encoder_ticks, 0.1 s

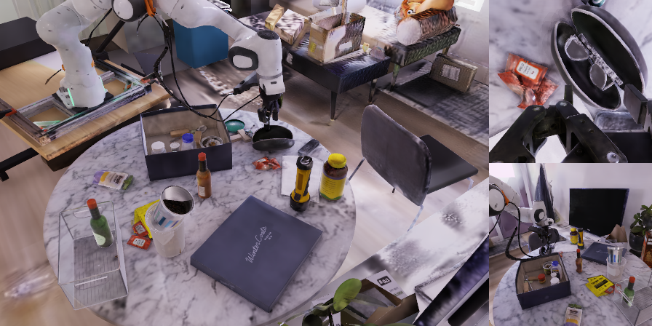R joints 26 55 -1 -68 3 128 16, 702 339 129, 5 6 -100, -12 99 5, 56. Camera 1427 -648 972, -50 57 -65, 75 66 0
2343,2673,2036,1276,2085,3509,2229,56

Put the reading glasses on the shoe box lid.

2353,2663,2019,1250,2124,3538,2360,59
